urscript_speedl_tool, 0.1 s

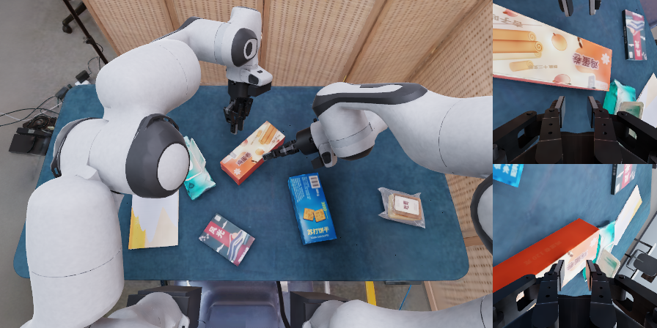R 82 757 337, -79 61 -8, -50 -71 -49, 27. L -23 747 434, -9 83 -56, -53 -51 -67, 28. Camera 862, 1 93 38, 100 -1 0

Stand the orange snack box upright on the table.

speedl(in_tool([0.004, -0.022, -0.009, -0.07, 0.02, 0.05]), a=5) # right
rq_move(174) # right
speedl(in_tool([0.003, -0.027, 0.014, -0.07, 0.03, 0.07]), a=5) # left
rq_move(171) # left
